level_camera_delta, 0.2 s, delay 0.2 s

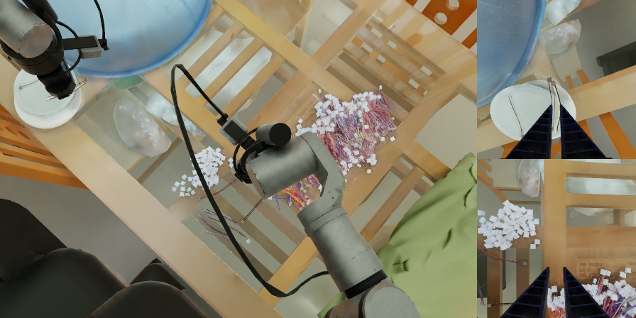R 32 927 227, -23 92 32, 67 -9 74, 21. L -386 903 376, 0 100 0, 43 0 -90, 12. Camera 996, 0 97 23, 100 0 0

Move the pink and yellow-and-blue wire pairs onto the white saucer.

R484508496499499504501 L456503524500490501488
